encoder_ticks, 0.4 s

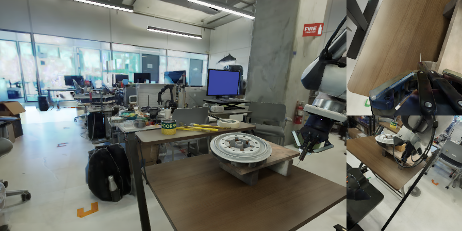R joints -21 42 0 -106 34 137 15, 580 -150 91, 5 40 -92, 89 41 22, 2. Camera 243 530 358, 89 -40 -20, -40 -91 2
1810,2523,2045,839,2432,3610,2216,2

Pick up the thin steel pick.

1887,2449,2010,768,2212,3762,1967,0
